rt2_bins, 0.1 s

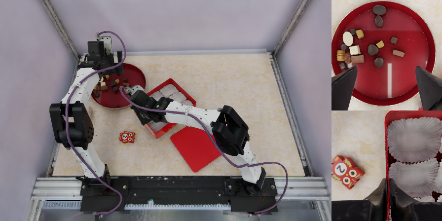R 288 154 98, 46 45 -76, 62 -78 -8, 3. L 507 300 179, 75 -2 -66, -2 -100 1, 88. Camera -158 16 959, 49 3 -87, 1 -100 -3

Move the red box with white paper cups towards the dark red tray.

0 128 128 124 128 128 128 255 128 128 128 128 128 128 2
